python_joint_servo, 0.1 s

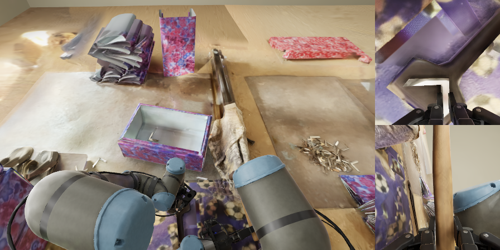R joints 12 -118 -128 -114 84 100, 141 -216 148, 33 -94 0, -17 -5 98, 28. L joints -110 -102 -137 -40 91 110, 281 102 32, -17 5 -98, -76 63 16, 11. Camera -80 52 1005, 68 -2 -73, -3 -100 0
right.servo_j([0.203, -2.058, -2.227, -1.984, 1.463, 1.739])
right.gripper.move(0.028)
left.servo_j([-1.918, -1.777, -2.389, -0.699, 1.582, 1.914])
left.gripper.move(0.011)

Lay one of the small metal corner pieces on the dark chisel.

right.gripper.move(0.000)
left.servo_j([-1.917, -1.774, -2.388, -0.701, 1.581, 1.906])
left.gripper.move(0.030)
